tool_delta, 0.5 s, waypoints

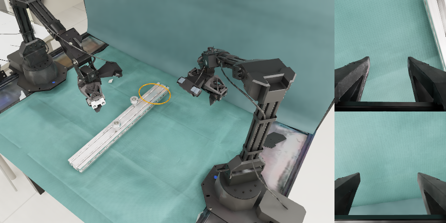R 150 717 751, 1 100 8, -71 -5 70, 63. L -259 729 717, 3 100 0, 51 -2 -86, 40. Camera 815, 1 73 69, 100 -1 0

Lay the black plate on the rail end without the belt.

R474428508503499507501 L532455501499503517499
